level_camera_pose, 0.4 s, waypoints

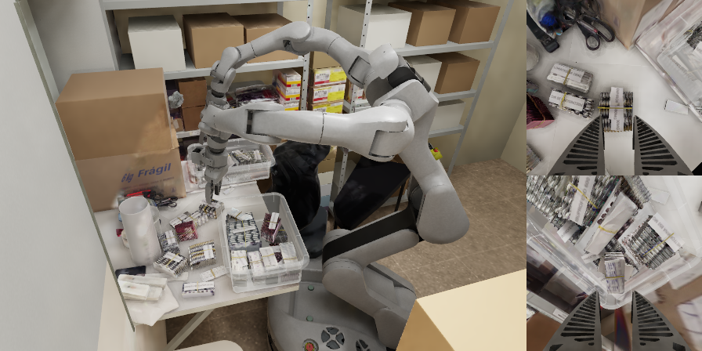R -261 756 1401, -32 94 14, -41 0 -91, 55. L -198 852 1097, -14 98 13, 41 -6 91, 49. Camera 932, 0 56 83, 100 0 0
R435689600468594514459500409055 L450713524486598513541494591049

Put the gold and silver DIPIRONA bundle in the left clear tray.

R435689600468594515459500409056 L450716524487598513540494591051
